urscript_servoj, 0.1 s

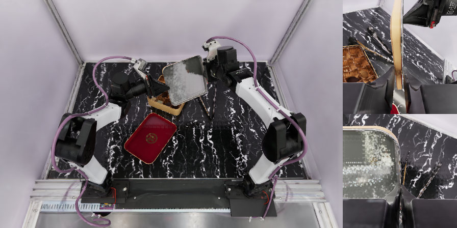R joints 20 97 85 -21 -5 -4, 451 -122 236, 76 37 -54, 45 -89 1, 2. L joints -17 93 51 41 45 -31, 379 53 234, 47 -88 -1, -75 -41 52, 13. Camera -186 22 938, 52 0 -86, 1 -100 0
servoj([0.3544, 1.6845, 1.4826, -0.3721, -0.0840, -0.0665]) # right
rq_move(250) # right
servoj([-0.3000, 1.6217, 0.8872, 0.7129, 0.7781, -0.5458]) # left
rq_move(217) # left

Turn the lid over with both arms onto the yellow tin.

servoj([0.3486, 1.5486, 1.2260, 0.0108, -0.1110, -0.0589]) # right
rq_move(255) # right
servoj([-0.3103, 1.5512, 0.8706, 0.7167, 0.7521, -0.3397]) # left
rq_move(255) # left
